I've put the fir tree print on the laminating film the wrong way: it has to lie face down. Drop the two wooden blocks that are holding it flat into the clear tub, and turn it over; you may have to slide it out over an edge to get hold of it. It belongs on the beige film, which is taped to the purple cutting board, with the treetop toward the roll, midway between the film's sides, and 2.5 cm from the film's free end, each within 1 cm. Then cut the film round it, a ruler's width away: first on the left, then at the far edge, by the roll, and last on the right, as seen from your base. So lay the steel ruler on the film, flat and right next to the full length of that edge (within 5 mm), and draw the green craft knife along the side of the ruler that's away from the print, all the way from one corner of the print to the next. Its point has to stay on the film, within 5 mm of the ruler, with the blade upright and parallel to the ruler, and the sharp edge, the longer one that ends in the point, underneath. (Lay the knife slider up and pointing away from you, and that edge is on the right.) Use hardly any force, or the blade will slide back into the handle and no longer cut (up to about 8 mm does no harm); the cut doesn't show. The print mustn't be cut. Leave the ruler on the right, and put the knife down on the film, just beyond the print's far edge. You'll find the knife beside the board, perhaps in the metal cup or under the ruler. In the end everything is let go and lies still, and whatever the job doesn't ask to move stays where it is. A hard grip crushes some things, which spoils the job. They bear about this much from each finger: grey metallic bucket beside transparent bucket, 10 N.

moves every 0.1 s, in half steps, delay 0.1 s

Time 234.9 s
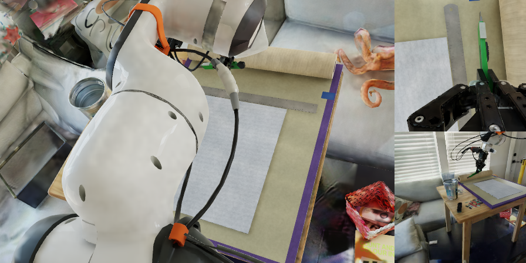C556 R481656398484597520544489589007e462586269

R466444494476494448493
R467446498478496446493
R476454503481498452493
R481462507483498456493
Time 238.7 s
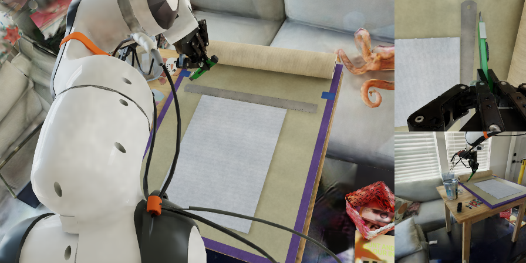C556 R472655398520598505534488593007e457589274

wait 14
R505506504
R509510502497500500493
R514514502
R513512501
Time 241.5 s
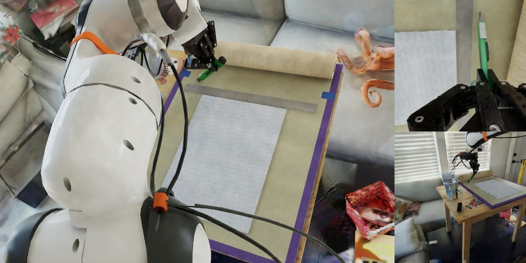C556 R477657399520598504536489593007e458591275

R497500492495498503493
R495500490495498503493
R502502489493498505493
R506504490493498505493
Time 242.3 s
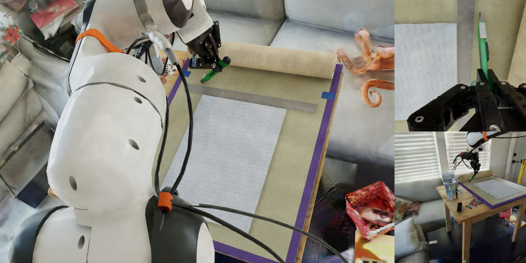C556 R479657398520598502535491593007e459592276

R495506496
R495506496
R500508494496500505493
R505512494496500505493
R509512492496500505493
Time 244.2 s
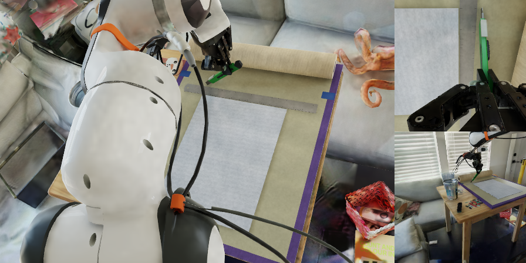C556 R485659395516599499535496594007e462592276

R521504491
R522504493
R523506491
R525506493
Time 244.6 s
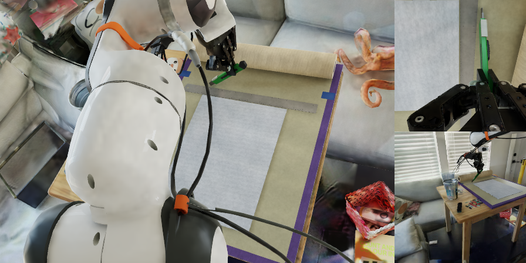C556 R487659395516599498535497594007e463592276

R525506493497500500493
R519506493
R514504493
R508504497
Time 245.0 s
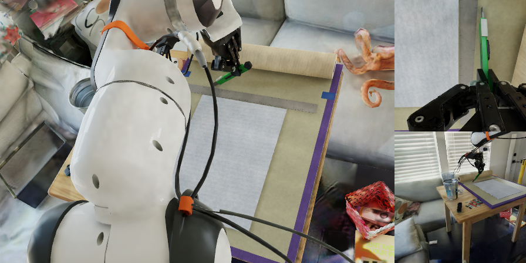C556 R490659394515599497534497594007e464592276

R505504497
R510504495
R517504493
R521504491
R523502491497502500493
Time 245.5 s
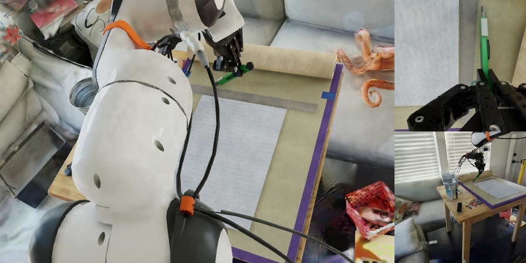C556 R491660394515599497534498594007e464593276

R523502491
R522500493
R521500494
R521498494497500500493
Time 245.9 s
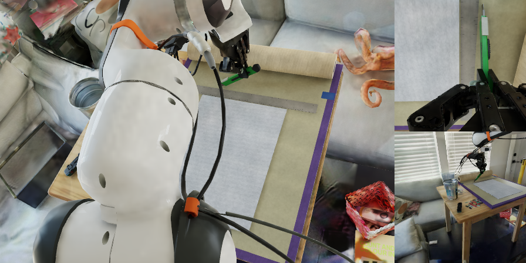C556 R494660392515599495535499594007e465593277

R521498494
R521498494
R520498496
R520498496
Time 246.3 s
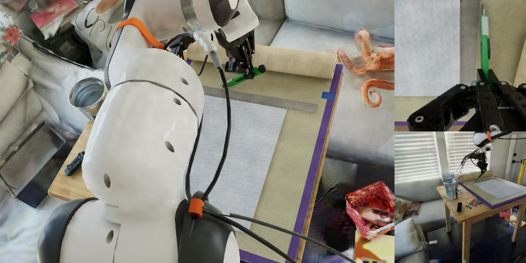C556 R497660391515599494535501594007e466593277

R520500496
R520500496499500502493
R515500498
R510498498
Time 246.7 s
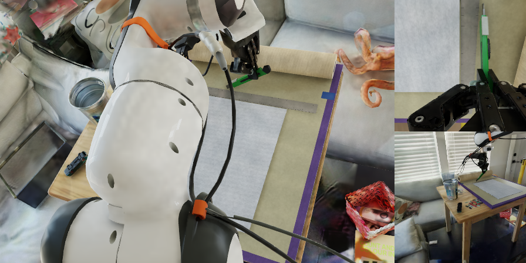C556 R499661390514599494535501594007e467593277

R506498500
hold
R508498499
R513498498
R520498496
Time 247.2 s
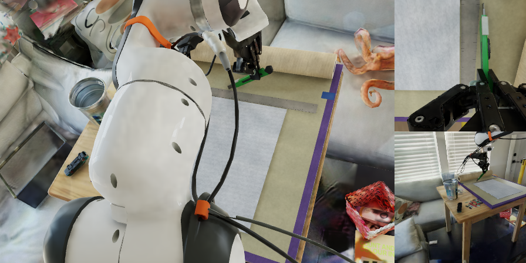C556 R500661390514599493535502594007e467593277

R521500494
R522500496
R521500494499500502493
R520500496
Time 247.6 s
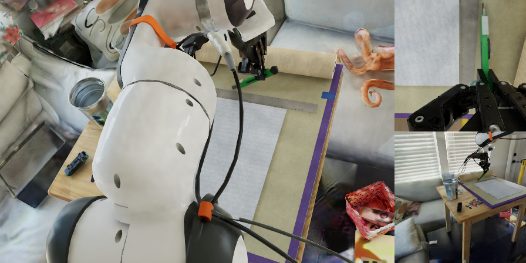C556 R503661389514599493535502594007e468593277

R521498494
R520498496
R520498496
R520498496
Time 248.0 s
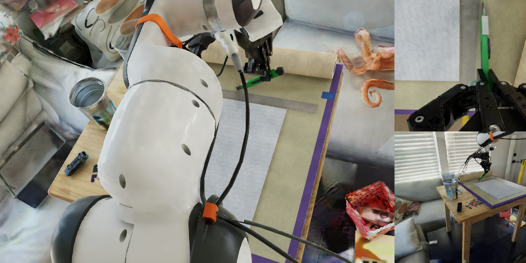C556 R506661388513599492534503594007e469594277

R520500496499500502493
R521500494
R522500496
R515498498
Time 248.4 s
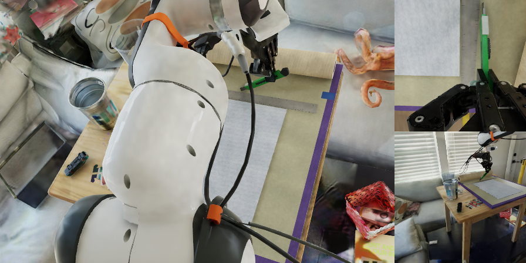C556 R509661387513599491534504594007e470594277

R510498501
R504498501
hold
hold
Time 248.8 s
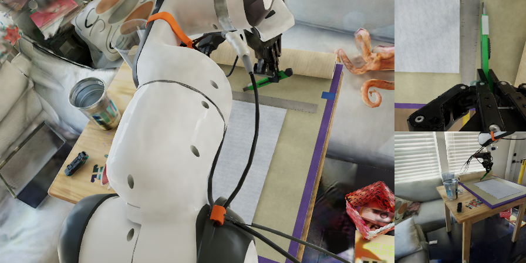C556 R510661387513599491534504594007e471594277

R507498501
R513498498
R517498496
R520498496500502500493
R521498494
R520500496
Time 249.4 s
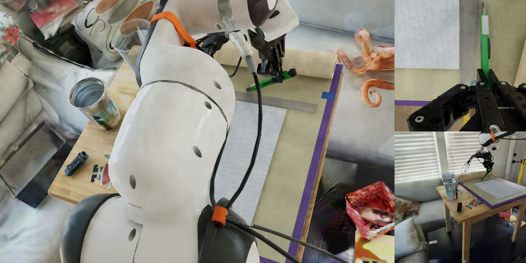C556 R513661386513599491535504594007e471594277

R520500496499500502493
R520500496
R520500496
R520500496
